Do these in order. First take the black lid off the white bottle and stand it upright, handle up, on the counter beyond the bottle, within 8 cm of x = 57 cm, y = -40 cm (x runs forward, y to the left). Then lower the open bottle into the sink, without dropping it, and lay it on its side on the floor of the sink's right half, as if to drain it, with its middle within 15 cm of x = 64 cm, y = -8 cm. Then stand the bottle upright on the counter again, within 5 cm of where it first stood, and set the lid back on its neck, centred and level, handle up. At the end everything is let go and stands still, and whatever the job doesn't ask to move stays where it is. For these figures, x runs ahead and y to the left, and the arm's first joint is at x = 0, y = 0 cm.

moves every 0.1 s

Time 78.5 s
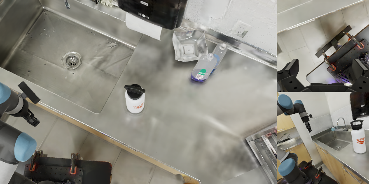C572 R393774312501600500570499429085

R506498505500502500500
R523492517500509500500
R549485533500518500500
R577481546500527500500
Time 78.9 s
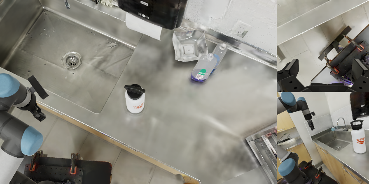C572 R404770320501600500560499420085

R602482552500533501500
R623487551500537501500
R637494542500539501500
R643502529500539500500
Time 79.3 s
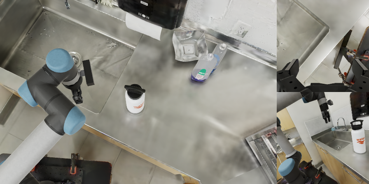C572 R449765338501600500517500401085

R639510515500537500500
R625515503500532501500
R599516496500525501500
R563512494500516501500
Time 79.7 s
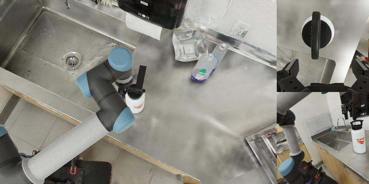C572 R491769339500600500479500402085

R527507496500507500500
R506503498
R500502500
hold
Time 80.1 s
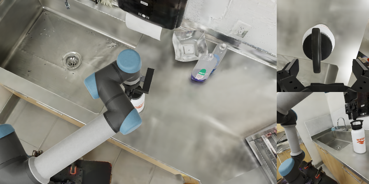C572 R495770339501600501476501403085

hold
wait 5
R503504503499499501477
R507507507499499501477
R507507508500499500479
